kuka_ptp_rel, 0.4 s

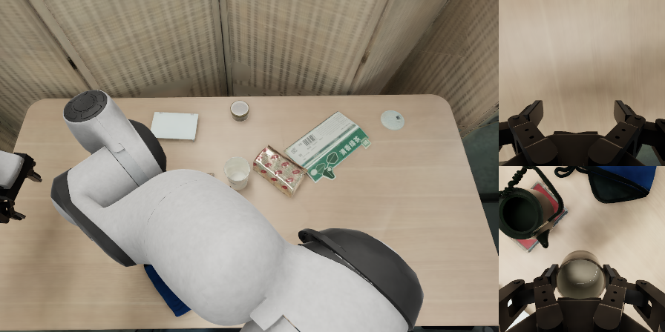R joints 50 33 -7 -94 6 127 133, 495 227 142, 0 2 -100, -67 74 2, 53. L joints 9 7 18 -131 -3 136 85, 468 488 164, -1 0 -100, -98 18 0, 85. Camera 185 -21 878, 43 -2 -90, -5 -100 0

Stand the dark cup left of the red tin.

R: PTP_REL {A1 -0.18, A2 4.95, A3 0.80, A4 1.86, A5 0.30, A6 2.86, A7 -1.59}
R: GRIP(42.2)
L: GRIP(85.0)
